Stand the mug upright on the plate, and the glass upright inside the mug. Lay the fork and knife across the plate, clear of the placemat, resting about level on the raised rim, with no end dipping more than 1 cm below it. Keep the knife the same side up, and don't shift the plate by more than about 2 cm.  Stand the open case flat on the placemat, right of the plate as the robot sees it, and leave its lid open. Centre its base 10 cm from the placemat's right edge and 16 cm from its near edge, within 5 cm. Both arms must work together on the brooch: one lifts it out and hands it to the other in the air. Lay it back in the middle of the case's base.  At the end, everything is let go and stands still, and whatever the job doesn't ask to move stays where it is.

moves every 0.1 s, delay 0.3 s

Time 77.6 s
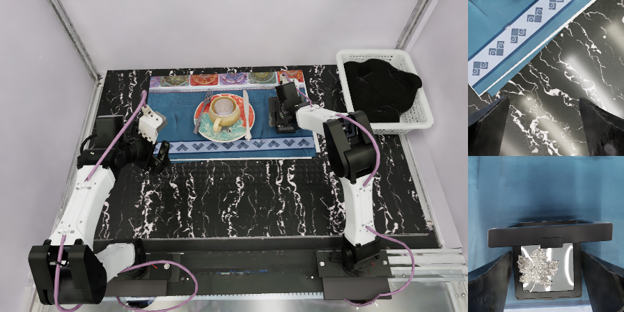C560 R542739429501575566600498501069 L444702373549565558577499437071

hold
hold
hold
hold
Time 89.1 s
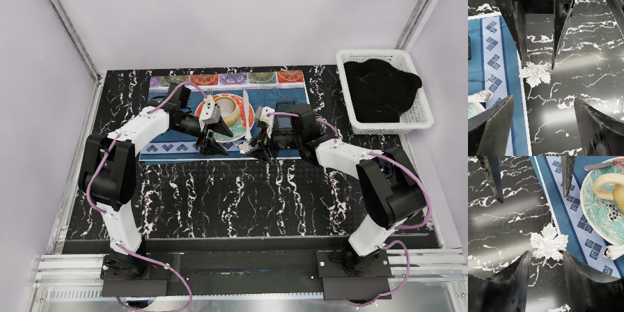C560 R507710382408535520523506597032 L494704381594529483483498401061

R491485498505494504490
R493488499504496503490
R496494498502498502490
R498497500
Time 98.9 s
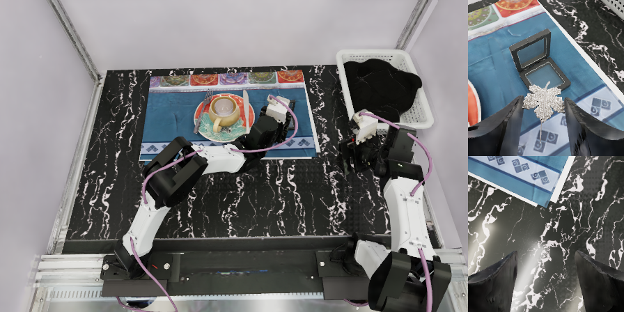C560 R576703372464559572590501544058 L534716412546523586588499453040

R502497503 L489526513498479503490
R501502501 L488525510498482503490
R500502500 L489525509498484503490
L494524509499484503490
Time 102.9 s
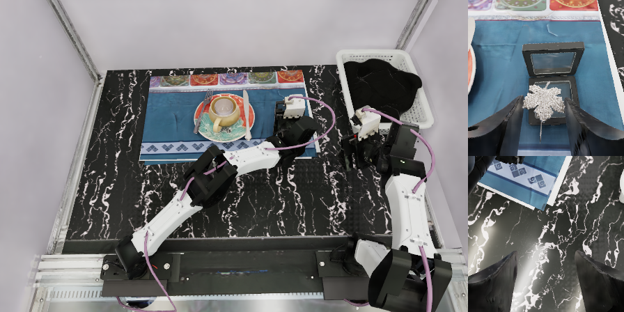C560 R577701373465559573590501543058 L539726423496523597600500504040

L497527508496496505490
L493526504496496506490
L493520504497497505490
L493516504498497503490
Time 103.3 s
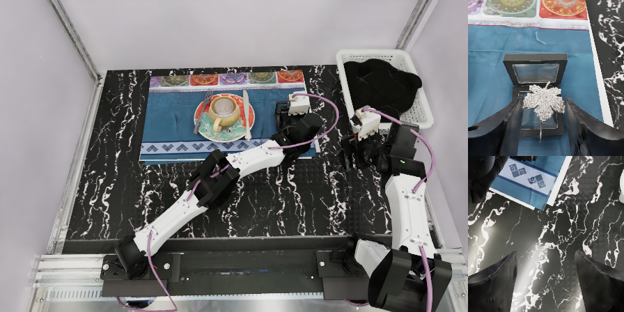C560 R577701373465559573590501543058 L544726427496521598600496505040

L493513504499497503490
L492513504499497502490
L492514505499497503490
L492515505499497503490
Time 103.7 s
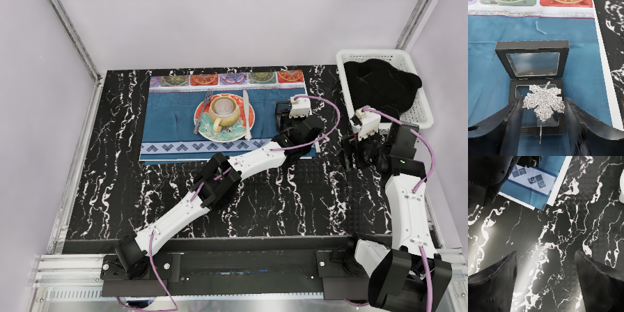C560 R577701373465559573590501543058 L545731427495524597600499506040

L492514505499497503490
L491513504498497503490
L490510504499497503490
L491506504499497502490
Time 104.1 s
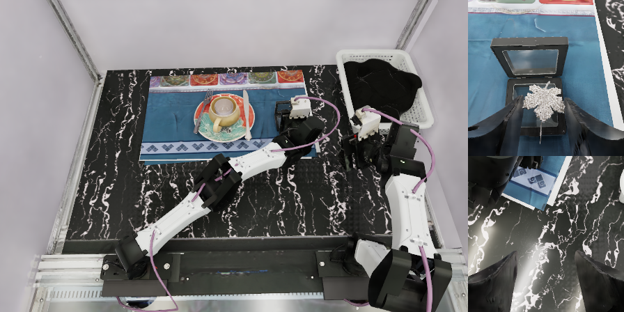C560 R577701373465559573590501543058 L545732428495524597600499506040

L491506504
L491506504
L492505504
L493504504
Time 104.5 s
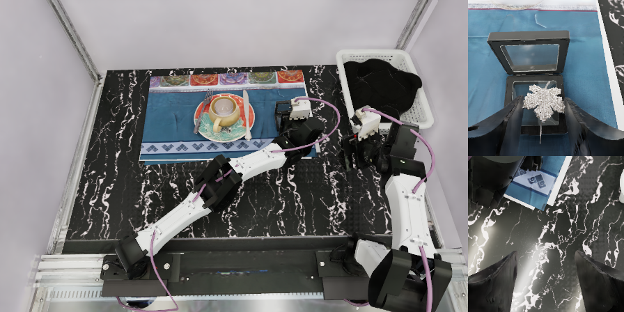C560 R577701373465559573590501543058 L545734428494524597600500506040

L494503504
L496501503
L498499502
hold
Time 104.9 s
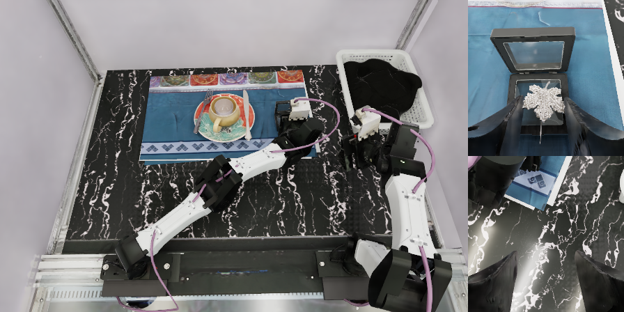C560 R577701373465559573590501543058 L544735428492525597600502508040

hold
L502499499
hold
hold
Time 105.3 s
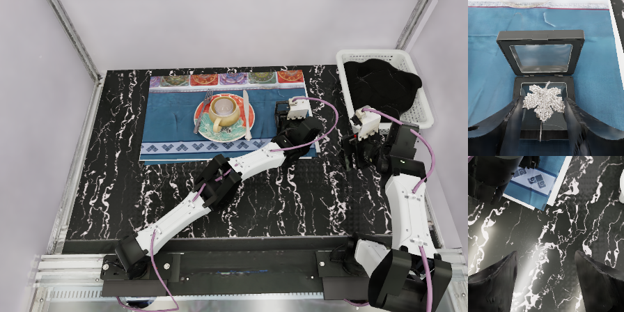C560 R577701373465559573590501543058 L542736429491525596600502509040

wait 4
L501499499500501500519
L501499499500501500519
L501500499500501500516
hold
hold
hold
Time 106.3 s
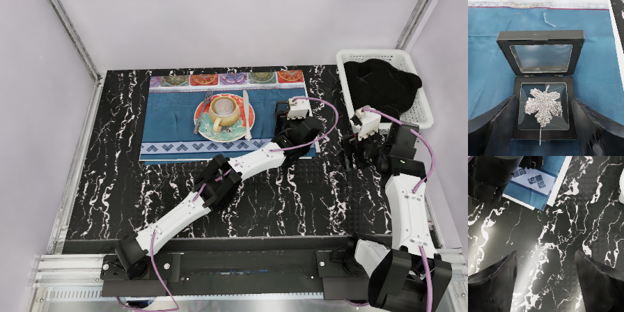C560 R577701373465559573590501543058 L542736429491525596600502509056

hold
L501484496
L501470491
L502454477
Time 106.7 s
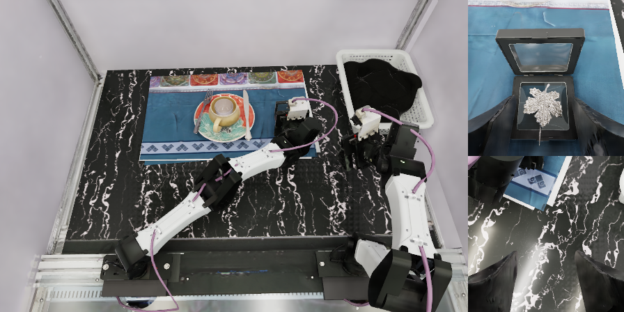C560 R577701373465559573590501543058 L542736429491524597600501509057

L504439465
L507428453
L509437462503499496500
L507443458503499496500
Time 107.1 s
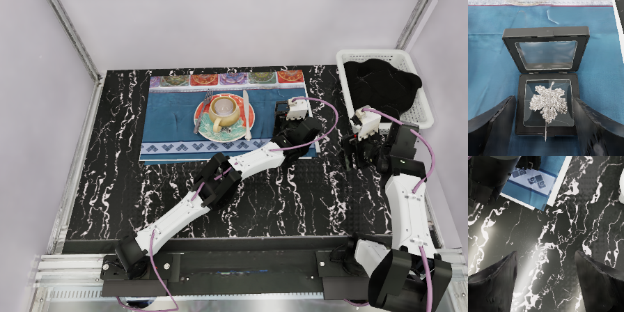C560 R577701373465559573590501543058 L541735427490527596600505509057

L500458462502497498500
L494467462500496501500
L494469471501496500500
L494470479501496499500
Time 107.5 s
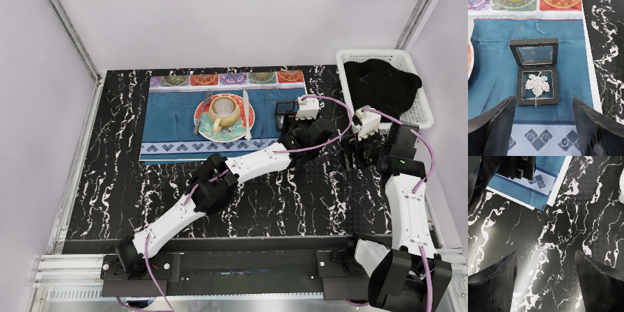C560 R577701373465559573590501543058 L547717415495525597600501505057

L494476487501497499500
L495481491501497499500
L498482492
L499482492
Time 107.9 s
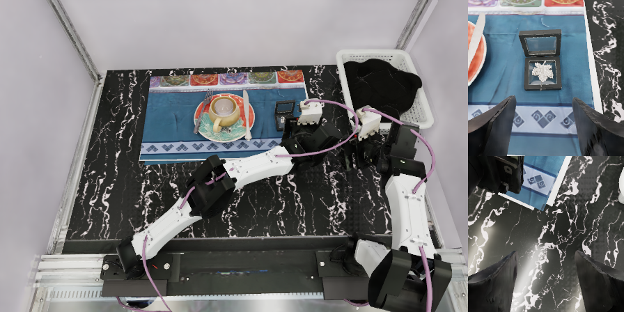C560 R577701373465559573590501543058 L545713407493526596600503507057

L499482493
L500481493
L501482493
L503483494503500498500
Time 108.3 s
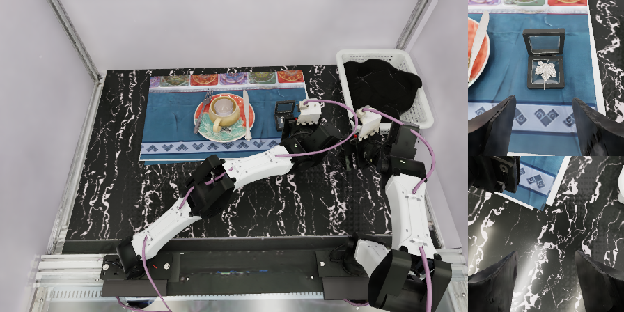C560 R578701373465559573590501543058 L545713406492526596600503508057

L505484495503501497500
L506487496502501497500
L505494498
L500503505
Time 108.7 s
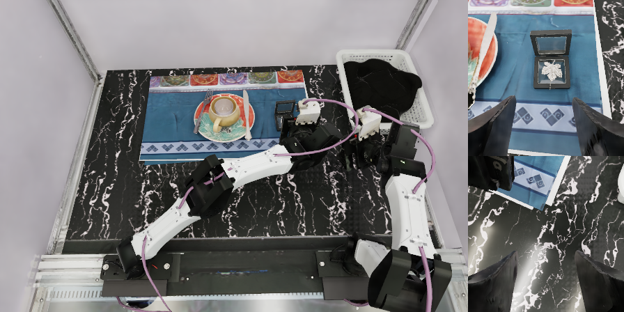C560 R578701373465559573591501542058 L543711405489526596599504510057

L494509510
L493510510
L493510510
L494510509
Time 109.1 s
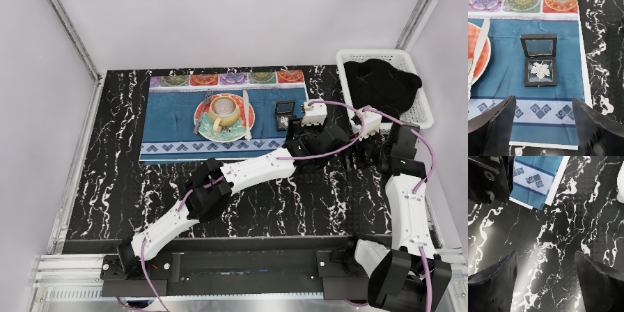C560 R578701373466559573591501542058 L547705401493524597600500507057

L496510506
L500510502
L503510499
L503510498
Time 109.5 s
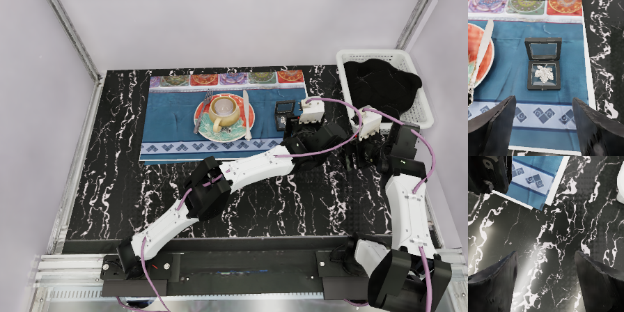C560 R578701373466559573591501542058 L545705404491524597600500509057

L503509498
L503508498
L503505497
L502502498
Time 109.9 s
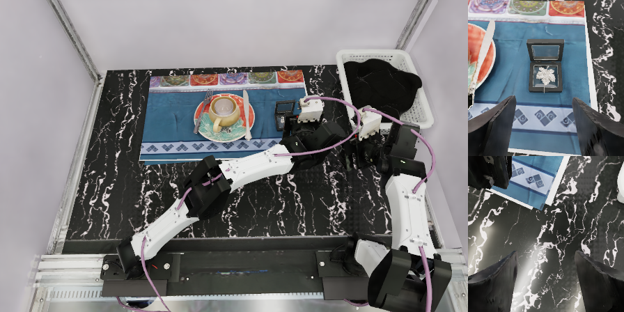C560 R578701373465559573591501542058 L545706405491524597600500509057

L502499498
L502499498
L502499498
L501499499
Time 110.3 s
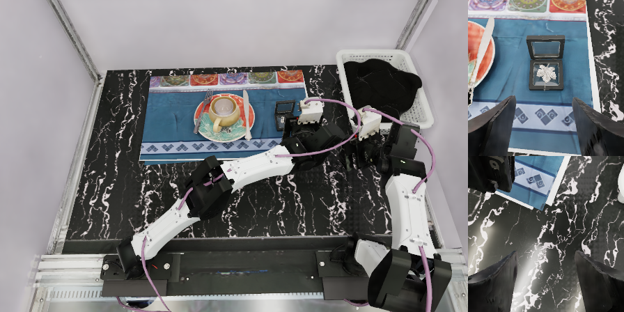C560 R578701373465559573591501542058 L545708405491524597600501509057

hold
hold
hold
hold
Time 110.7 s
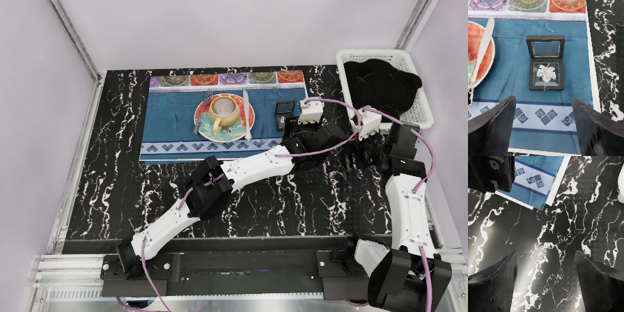C560 R578701373465559573591501542058 L545708405491524597600501509057

hold
hold
hold
hold
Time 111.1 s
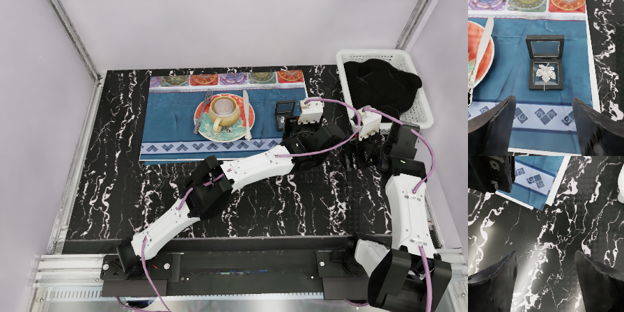C560 R578701373465559573591501542058 L545708405491525597600501509057

hold
hold
hold
hold
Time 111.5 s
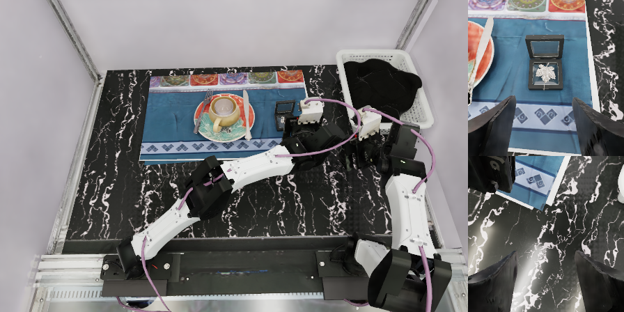C560 R578701373465559573591501542058 L545708405491525597600501509057

done
